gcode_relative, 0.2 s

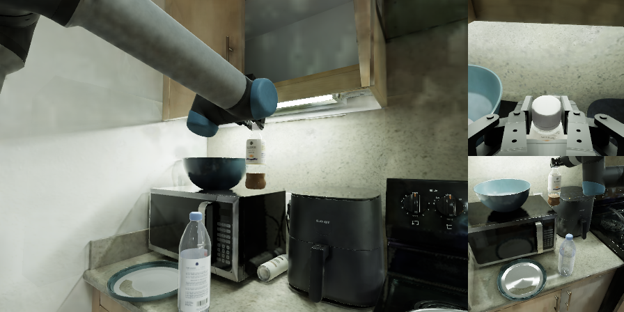R 734 -11 513, 94 -5 -35, -5 -100 0, 27. Camera -25 -314 368, 89 45 5, 45 -89 1

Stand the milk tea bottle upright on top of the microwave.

G91 G1 X9.5 Y5.9 Z-0.8 A0.0 B0.0 C0.0 S0.0
